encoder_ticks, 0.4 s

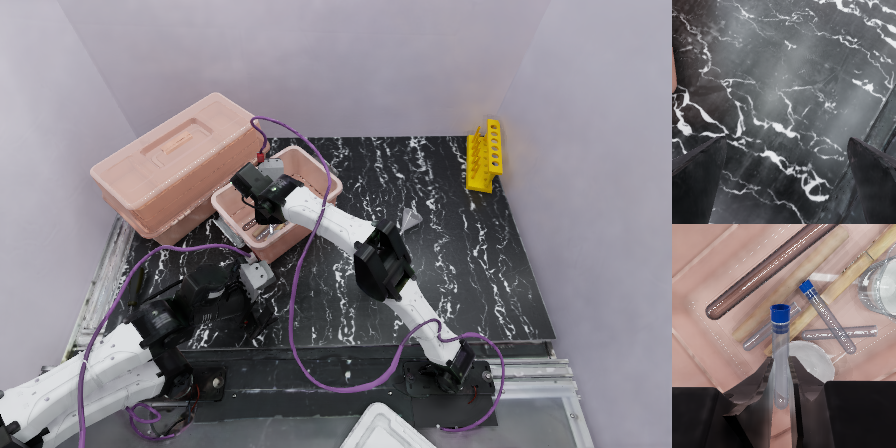R joints 52 138 131 -51 22 41, 389 117 97, 59 15 -79, 11 -99 -10, 10. L joints -46 39 25 -21 9 6, 154 111 107, 44 -69 -57, -84 -54 0, 91. Camera -153 -28 897, 54 -3 -84, -2 -100 2
2636,3621,3542,1465,2295,2515,10,1525,2495,2329,1814,2154,2119,91

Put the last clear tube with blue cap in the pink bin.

2634,3659,3525,1537,2259,2541,0,1525,2495,2328,1814,2154,2120,91
